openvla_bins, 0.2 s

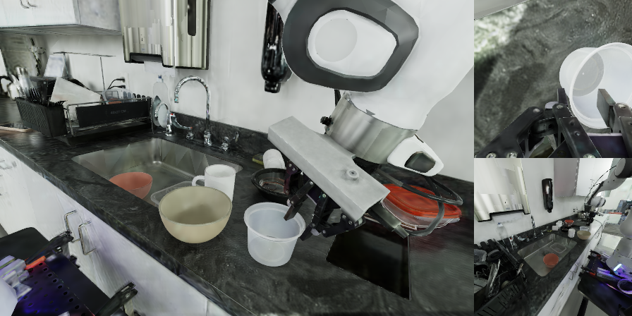R 104 110 393, -27 77 57, -52 -62 59, 34. Camera 490, 8 -93 -36

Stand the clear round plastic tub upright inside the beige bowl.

126 132 131 128 128 128 102
